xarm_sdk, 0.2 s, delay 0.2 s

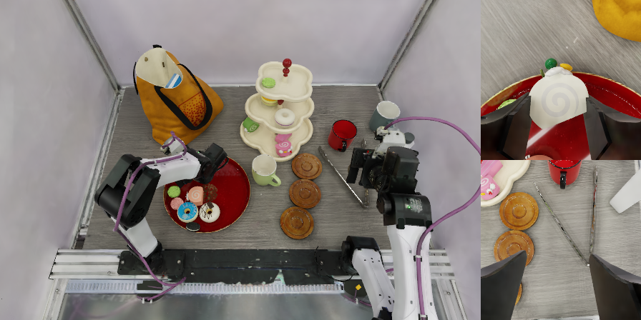R 213 -320 233, 82 -7 -57, -8 -100 0, 71. L 305 244 57, 52 67 -54, 79 -62 -1, 54. Camera -176 13 961, 50 2 -87, 1 -100 -2
right.set_servo_cartesian([212.6, -320.1, 233.3, 179.6, -55.0, -4.5])
right.set_gripper_position(702)
left.set_servo_cartesian([304.9, 243.5, 57.3, -178.9, -57.4, 50.9])
left.set_gripper_position(527)

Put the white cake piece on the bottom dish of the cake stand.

right.set_servo_cartesian([212.5, -320.0, 233.2, 179.6, -54.9, -4.5])
right.set_gripper_position(710)
left.set_servo_cartesian([322.5, 217.8, 115.8, -177.7, -59.1, 38.3])
left.set_gripper_position(356)
